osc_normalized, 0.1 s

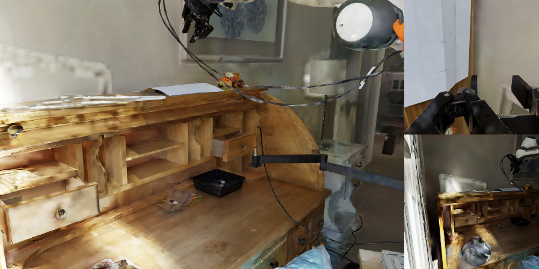R 724 -383 621, 60 -40 -69, 67 -23 71, 42. Camera 273 700 531, 34 -91 -22, -94 -35 0

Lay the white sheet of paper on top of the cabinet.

[0.000, 0.000, 0.000, 0.000, 0.000, 0.000, 0.00]
